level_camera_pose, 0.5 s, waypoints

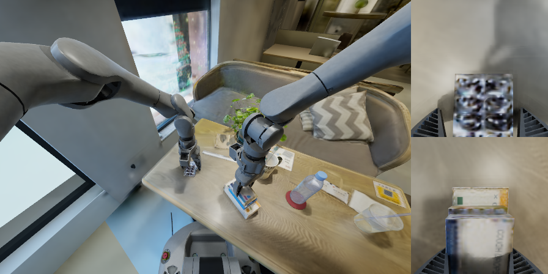R 161 577 268, 5 100 -1, 86 -4 51, 64. L -77 669 433, 1 100 0, -99 1 10, 83. Base. Camera 685, 0 70 71, 100 0 0
R540644317505600499586496551064 L481667358501600500401501510083 B500500500

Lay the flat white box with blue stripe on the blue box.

R540645318505600500586496551061 L480668359500600500401500510085
